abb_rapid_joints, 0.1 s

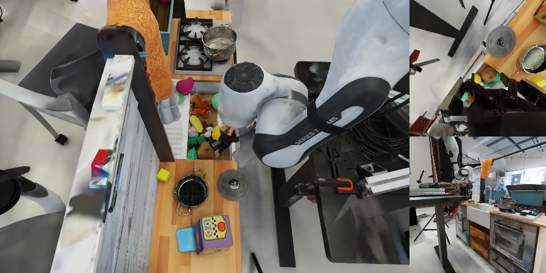R joints 19 47 -14 -117 17 160 45, 555 26 74, -3 -6 -100, 78 62 -6, 75. Camera 619 362 786, 2 -46 -89, -100 -6 1
MoveAbsJ [19.4,47.3,-13.8,-116.6,17.4,160.1,44.5], vmax, fine, tool0;
g_MoveTo 75.5;

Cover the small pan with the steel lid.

MoveAbsJ [22.5,45.2,-13.0,-119.2,20.7,161.3,50.6], vmax, fine, tool0;
g_MoveTo 74.7;
